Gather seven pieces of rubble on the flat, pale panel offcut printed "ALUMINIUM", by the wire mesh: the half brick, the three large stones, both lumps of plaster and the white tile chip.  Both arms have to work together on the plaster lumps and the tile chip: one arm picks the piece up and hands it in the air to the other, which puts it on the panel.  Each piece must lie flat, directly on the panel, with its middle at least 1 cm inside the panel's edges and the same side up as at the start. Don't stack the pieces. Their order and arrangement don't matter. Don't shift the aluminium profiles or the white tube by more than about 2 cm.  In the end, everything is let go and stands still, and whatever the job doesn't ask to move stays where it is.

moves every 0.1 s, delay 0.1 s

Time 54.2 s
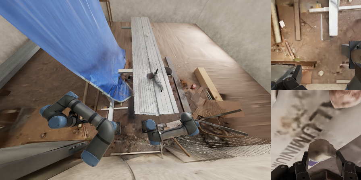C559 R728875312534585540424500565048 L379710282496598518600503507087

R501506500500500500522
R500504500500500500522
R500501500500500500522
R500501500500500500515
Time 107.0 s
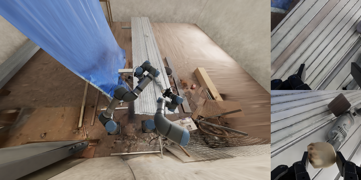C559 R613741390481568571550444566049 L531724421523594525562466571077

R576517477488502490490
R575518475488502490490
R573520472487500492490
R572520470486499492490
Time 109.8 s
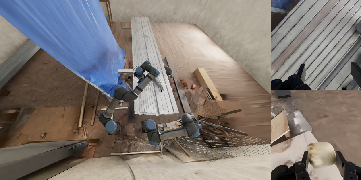C559 R691861301421557523528500596049 L531724421523594525562466571077

R498537499
R500530499
R499519499
R500514500
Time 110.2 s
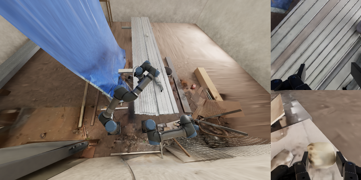C559 R690875301421556524529500596049 L531724421523594525562466571077

R499508500500500500522
R499505500500500500522
R499503500499500500522
R498502500499500500515
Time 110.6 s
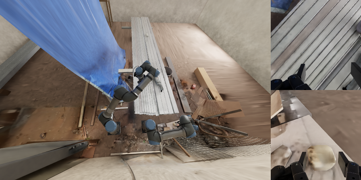C559 R690876301421556524529500596069 L531724421523594525562466571077

R499502500
hold
hold
hold
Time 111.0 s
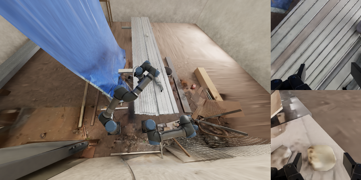C559 R690876301421556523529500596071 L531724421523594525562466571077

hold
R502494499
R504487498
R511468496
R518453494
R527437492498500495500
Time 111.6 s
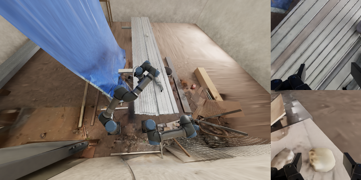C559 R692870300420556523529501596071 L531724421523594525562466571077

R532431490495500491500
R536427489490503487500
R538428488488505486500
R538428489487509484517
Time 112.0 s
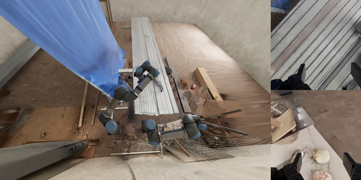C559 R705843296429568519532507595071 L531724421523594525562466571077

R538428489488511482517
R537427490489515481516
R538427489490516480500
R536426489491517480500
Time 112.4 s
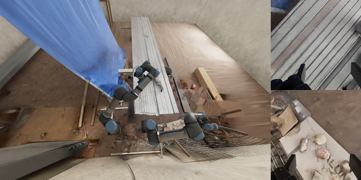C559 R719817292450585518549511587087 L531724421523594525562466571077

R535426489492517479500
R531432490494516481500
R527440491496515482500
R518458494498511487500
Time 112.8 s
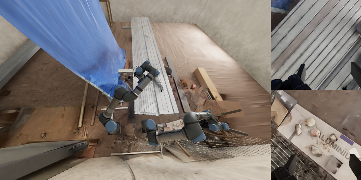C559 R730793289476595517567503574087 L531724421523594525562466571077

R512471496499508491500
R506487498499503496500
R502494498
R500498499
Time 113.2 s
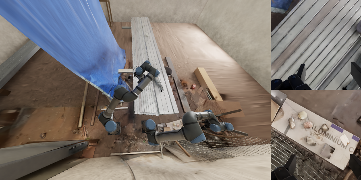C559 R733786288484597517572499570087 L531724421523594525562466571077

R500498500
R501498500
R501498500
R501498500
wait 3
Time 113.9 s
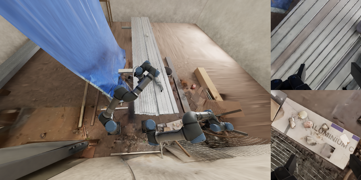C559 R733786288485597517572499570087 L531724421523594525562466571077

hold
hold
hold
hold
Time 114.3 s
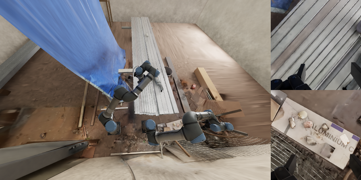C559 R733786288485597517572499570087 L531724421523594525562466571077

hold
hold
hold
hold
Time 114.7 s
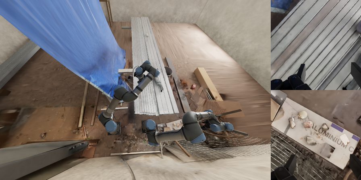C559 R733786288485597517572499570087 L531724421523594525562466571077

hold
hold
hold
hold
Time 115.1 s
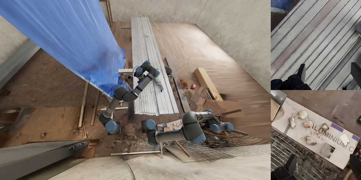C559 R733786288485597517572499570087 L531724421523594525562466571077

done
